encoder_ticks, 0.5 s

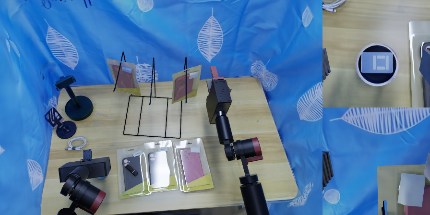R joints 116 -95 -102 -80 -21 19 112, 622 -178 294, 99 11 -3, -3 1 -100, 70. L joints -74 -104 145 -126 49 104 -38, 338 241 138, 49 9 -87, 19 -98 0, 70. Camera 62 -16 1005, 51 2 -86, 4 -100 0
3366,967,885,1138,1805,2269,3327,70,1209,862,3700,610,2604,3228,1612,70

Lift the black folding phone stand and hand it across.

3366,967,885,1138,1805,2269,3327,69,1192,852,3699,622,2609,3242,1607,70
